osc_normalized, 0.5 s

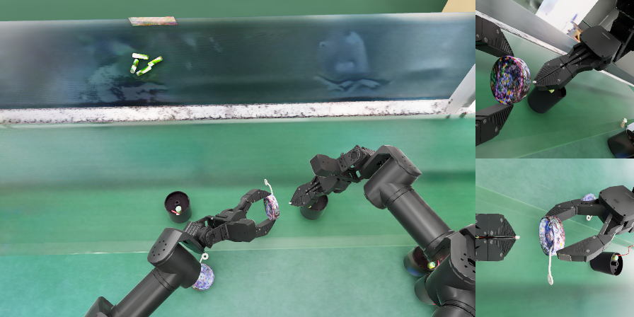R 522 -158 95, -15 58 -80, 98 20 -5, 1. L 507 -78 101, 53 -72 -46, -76 -16 -63, 74. Camera 59 23 1210, 48 -1 -88, -3 -100 0

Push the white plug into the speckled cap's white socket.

[0.000, -0.003, 0.003, -0.009, -0.001, 0.028, 1.00, 0.049, -0.028, -0.038, 0.036, 0.084, -0.086, -0.11]
